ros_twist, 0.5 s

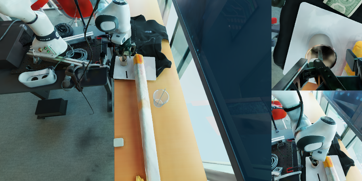R 482 -104 89, 2 -7 -100, 96 27 0, 47. Camera 511 -707 763, 3 45 -89, 100 -6 0

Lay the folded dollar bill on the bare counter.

twist: {linear: {x: 0.003, y: 0.043, z: 0.074}, angular: {x: 0.07, y: 0.07, z: -0.24}}
gripper: {position: 0.046}
